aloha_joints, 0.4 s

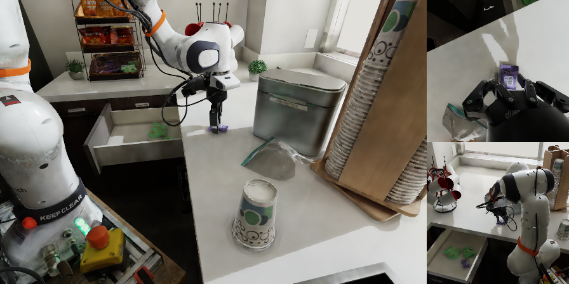R joints -1 9 -11 -133 1 144 52, 510 -109 11, 0 -1 -100, 90 43 0, 58. Camera -64 -502 407, 68 48 -55, 58 -81 0
[-0.015, 0.160, -0.192, -2.327, 0.022, 2.505, 0.900, 0.66]

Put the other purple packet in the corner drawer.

[-0.017, 0.167, -0.192, -2.317, 0.024, 2.503, 0.898, 0.66]
